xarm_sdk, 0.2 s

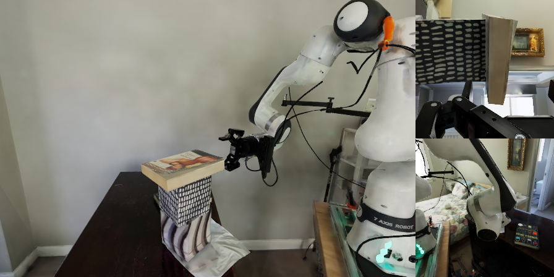R 487 26 285, 48 88 3, -3 -2 100, 88. Camera 290 671 522, 33 -90 -27, -93 -36 5
arm.set_servo_cartesian([486.6, 26.0, 285.1, 88.2, 1.0, 151.2])
arm.set_gripper_position(850)

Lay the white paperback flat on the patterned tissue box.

arm.set_servo_cartesian([472.6, 20.3, 289.2, 88.8, -0.3, 151.2])
